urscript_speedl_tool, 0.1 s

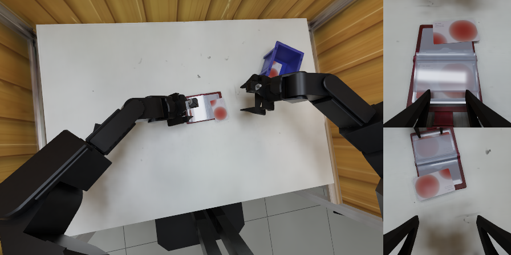R 261 527 138, -49 87 2, 2 -1 100, 79. L 73 592 102, 71 69 12, 17 0 -98, 48. Camera 612, 14 99 6, 99 -14 0

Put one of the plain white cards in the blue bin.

speedl(in_tool([-0.013, -0.018, 0.048, 0.10, -0.48, -0.24]), a=5) # right
rq_move(4) # right
speedl(in_tool([0.000, 0.000, 0.000, 0.00, 0.00, 0.00]), a=5) # left
rq_move(134) # left
